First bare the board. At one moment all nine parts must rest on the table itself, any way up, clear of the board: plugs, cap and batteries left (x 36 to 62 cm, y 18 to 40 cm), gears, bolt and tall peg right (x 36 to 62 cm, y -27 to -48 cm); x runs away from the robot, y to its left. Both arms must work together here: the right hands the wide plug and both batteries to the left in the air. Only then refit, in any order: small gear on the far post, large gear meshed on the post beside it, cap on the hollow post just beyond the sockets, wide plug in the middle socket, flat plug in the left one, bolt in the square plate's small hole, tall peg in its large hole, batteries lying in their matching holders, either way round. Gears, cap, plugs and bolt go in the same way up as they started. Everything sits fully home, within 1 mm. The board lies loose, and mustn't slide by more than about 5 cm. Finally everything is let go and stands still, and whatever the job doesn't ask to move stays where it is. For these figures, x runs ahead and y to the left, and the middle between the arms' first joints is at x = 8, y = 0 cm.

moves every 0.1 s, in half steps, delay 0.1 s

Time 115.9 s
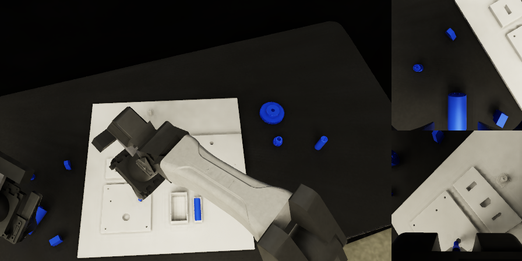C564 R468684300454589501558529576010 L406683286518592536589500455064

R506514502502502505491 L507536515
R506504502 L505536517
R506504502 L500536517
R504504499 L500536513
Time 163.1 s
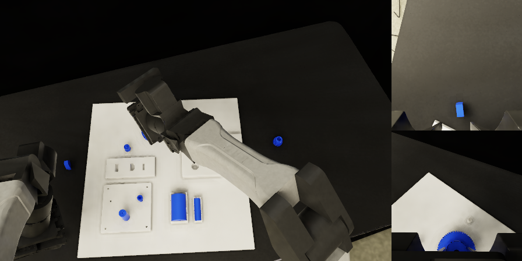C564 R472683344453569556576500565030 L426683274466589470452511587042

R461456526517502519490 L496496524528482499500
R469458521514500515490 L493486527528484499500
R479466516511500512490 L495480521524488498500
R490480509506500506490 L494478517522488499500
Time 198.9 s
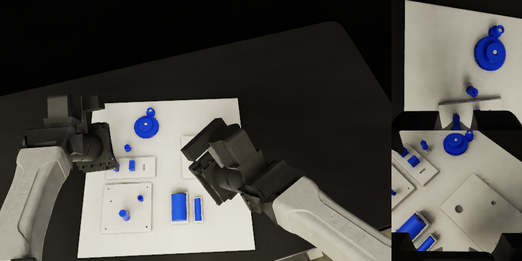C564 R512678302456581540568500573039 L451687318521591537597475506007

R559462417511478510500 L501484503
R541472438507482509500 L501484503
R529480453506486508500 L499484502
R514480471506488508500 L499484502
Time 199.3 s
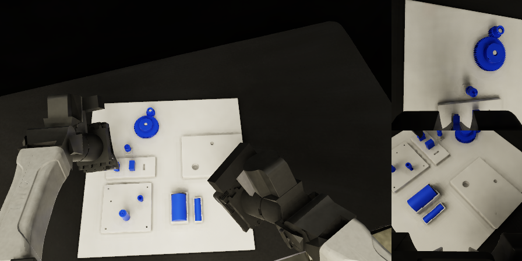C564 R520675293453579539564500577039 L451687318522590537596474507007

R504480482507490509500 L499486502
R499478491509492510500 L499490502
R498478493509494510500 L499494502
R498476495509494510500
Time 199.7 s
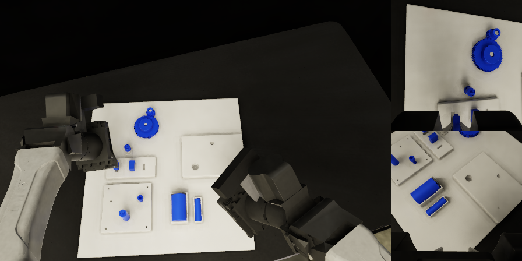C564 R522676291453580537563501578039 L451685318522590538596474506007

R498476495509494510500
R499478497509494510500
R498482499508496507500 L501504496
R497490501505498504500 L501504496
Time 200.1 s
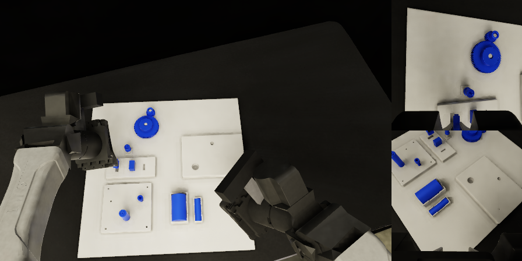C564 R522673290450578538561500580039 L451685319522590539596474506007

R497496503 L501504496
R496498505 L499504497
R496498505
R496498505
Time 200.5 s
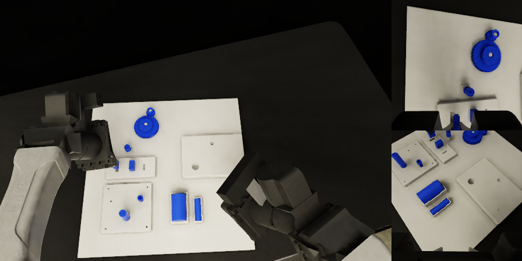C564 R522673289449577538560500580039 L451685318522590538596474506007

R496498505
R498498506
R499498504
hold
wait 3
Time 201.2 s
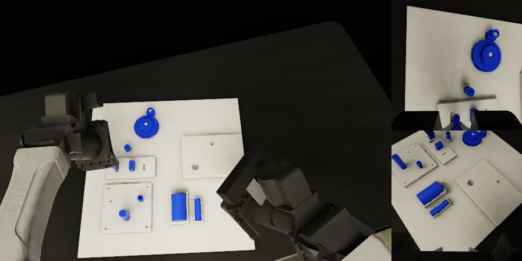C564 R521673290449577539560500580039 L451685318522590538596474506007

hold
L498508499
L494514498
L495520496
L497526497
L497526497
L497526497
L497524497
L497524497
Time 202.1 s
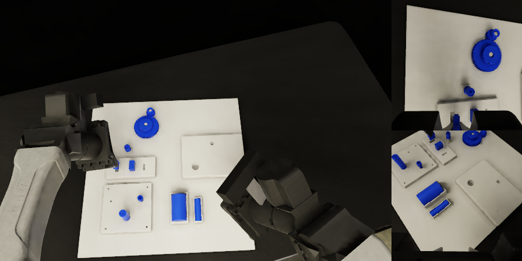C564 R521673290449577539560500580039 L451685318522590538596474506007

L497524497
L497518497
L496510501
L497504503
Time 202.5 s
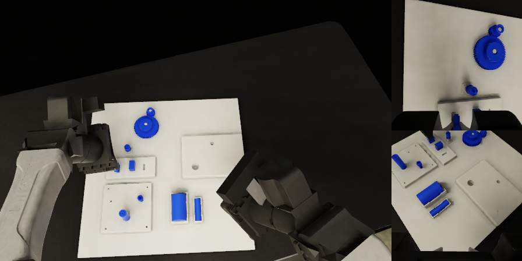C564 R521673290449577539560500580039 L451687318522590538596474506007

L496504501
L496504499
L496504499
L496504499
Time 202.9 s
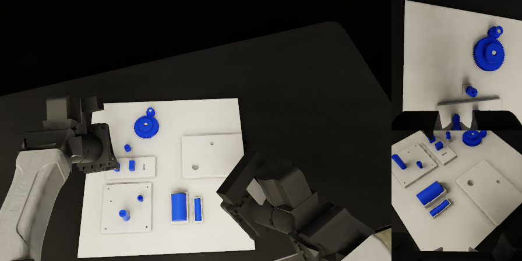C564 R521673290449577539560500580039 L451688318523590538596473506007

L496504499
L496504499
L496504499
L497504497
L499504497
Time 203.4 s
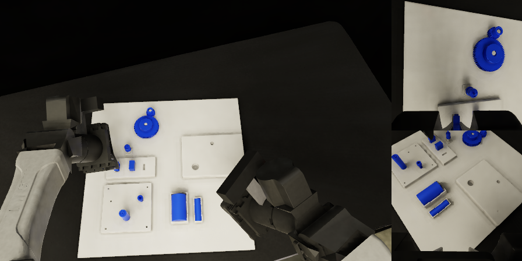C564 R521673290449577539560500580039 L451688318523589539596473505007

L499504497
L496502499
L494502500
L487502500
L482502498
L479504499497500501493
L482504498
L484504498
L484504498
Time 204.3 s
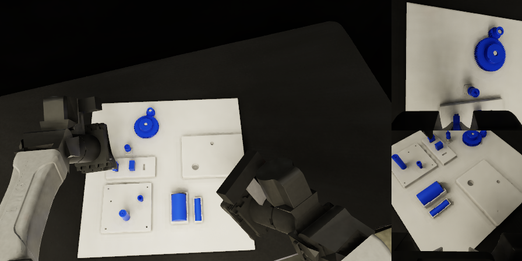C564 R521673290449577539560500580039 L450688318523589539596473504007

L488506498495498509494
L492506499495498513494
L496510499496498522494
L498512499496496528493
L496510499496496530494
